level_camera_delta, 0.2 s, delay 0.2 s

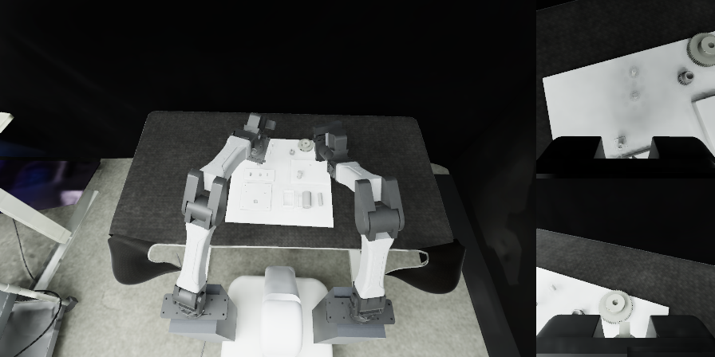R 184 901 677, -23 48 85, 96 0 26, 10. L -41 910 629, 18 86 48, 94 -1 -34, 11. Camera 969, 0 85 52, 100 1 0

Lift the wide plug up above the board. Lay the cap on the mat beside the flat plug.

R474472466501470499490 L435486482503486499489
